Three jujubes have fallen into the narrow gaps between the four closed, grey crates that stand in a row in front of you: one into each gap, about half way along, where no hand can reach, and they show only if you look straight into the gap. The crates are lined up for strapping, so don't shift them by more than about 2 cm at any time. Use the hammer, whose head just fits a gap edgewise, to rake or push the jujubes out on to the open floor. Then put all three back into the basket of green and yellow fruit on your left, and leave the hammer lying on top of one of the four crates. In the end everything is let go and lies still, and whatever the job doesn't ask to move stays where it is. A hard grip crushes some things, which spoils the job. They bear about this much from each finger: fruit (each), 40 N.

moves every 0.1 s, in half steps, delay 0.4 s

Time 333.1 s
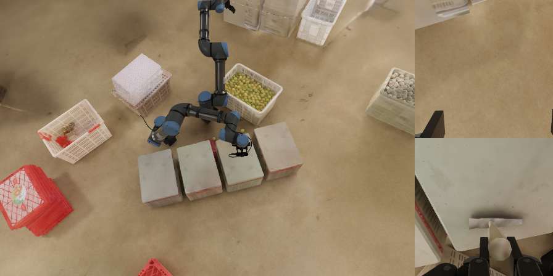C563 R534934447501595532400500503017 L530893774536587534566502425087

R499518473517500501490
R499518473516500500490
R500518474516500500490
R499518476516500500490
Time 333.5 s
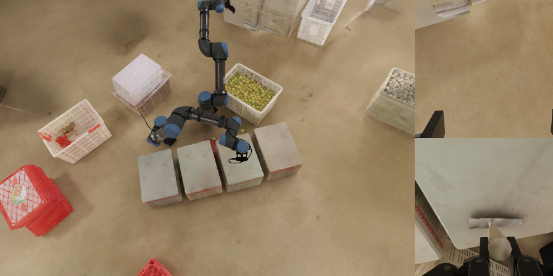C563 R534937443502592539400500503017 L530893774536587534566502425087

R499520476517500501490
R499522476518500499490
R500522477516500500490
R500522477516500500490
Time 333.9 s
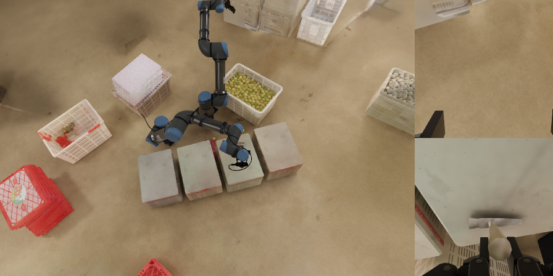C563 R534939439502588547400500503017 L530893774536587534566502425087

R499522479516500500490
R499524479516500500490
R498524480514500498490
R499526479513500500490
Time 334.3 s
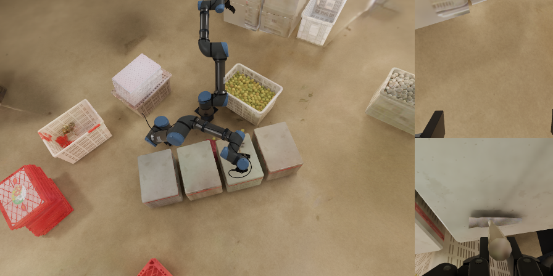C563 R533943435502583556400500503017 L530893774536587534566502425087

R499528479513500500490
R499528479514500501490
R499524482513500500490
R500526484508500499490
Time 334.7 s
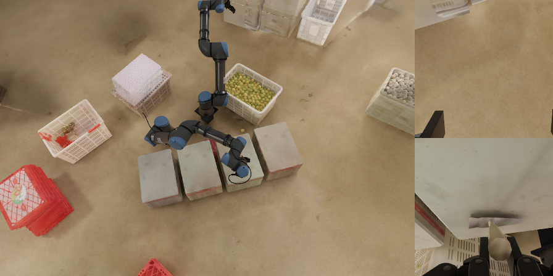C563 R533947431502577564400500503017 L530893774536587534566502425087

R498528486
R498532486
R498534486
R498534486
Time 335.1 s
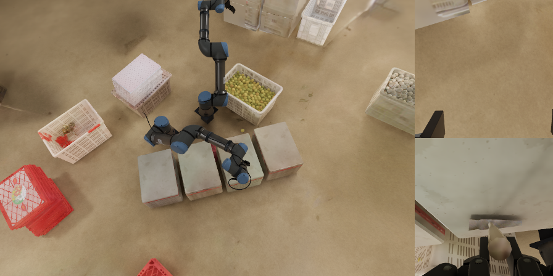C563 R533952427502571570400500503017 L530893774536587534566502425087

R498534486
R498534486
R500530487
R499530489
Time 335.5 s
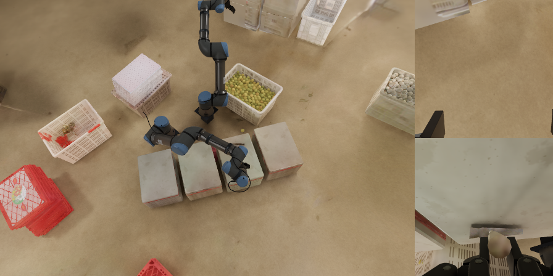C563 R533957424503571571400501503017 L530893774536587534566502425087

R500530490
R499534492
R499536492
R499536492
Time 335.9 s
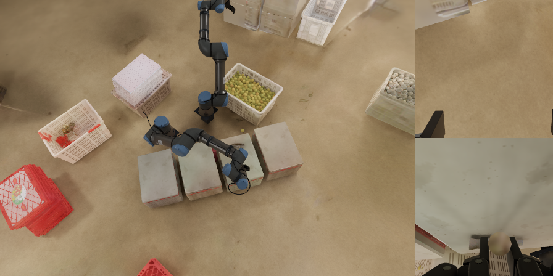C563 R533962422502571571400501503017 L530893774536587534566502425087

R499536492
R496536492
R498528493
R497526495
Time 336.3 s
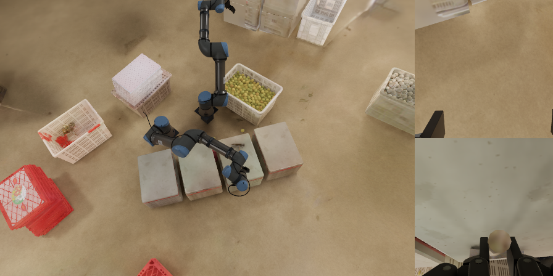C563 R533967420503571571400501503017 L530893774536587534566502425087

R498524496
R498524496
R500524497
R498524499
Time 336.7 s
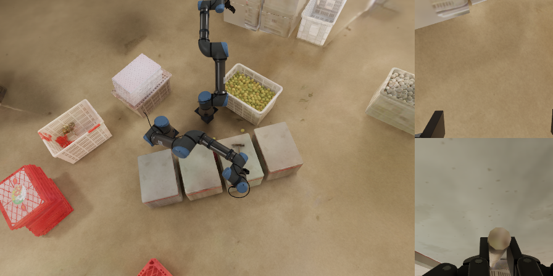C563 R533973419503571571400501503017 L530893774536587534566502425087

R498522499
R498514499
R498508499500500503526
R498506499500500503526
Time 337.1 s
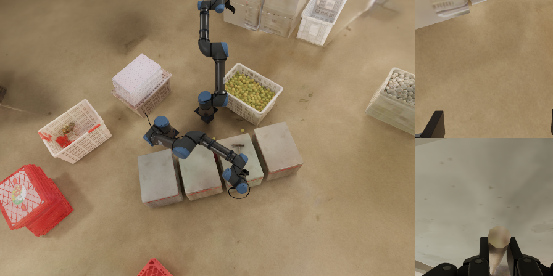C563 R533976418503571571400501503017 L530893774536587534566502425087

R497506500499500502526
R499504502500500500516
R498490499
R502472494
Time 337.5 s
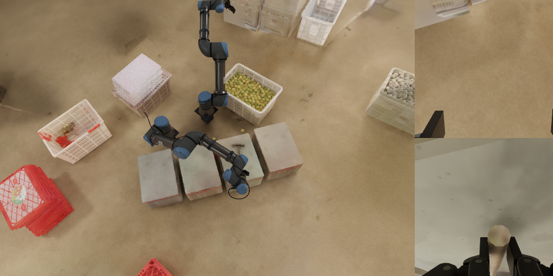C563 R533978418502571571400500503022 L530893774536587534566502425087

R499468492
R499474492
R498484496
R498496499
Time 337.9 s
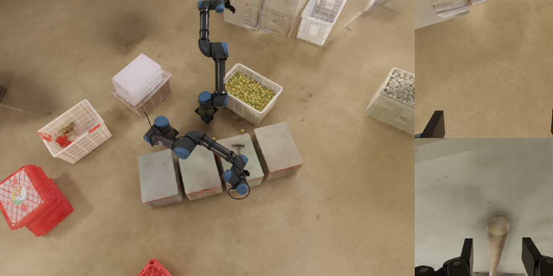C563 R533978418502571571400500503043 L530893774536587534566502425087

hold
hold
hold
hold
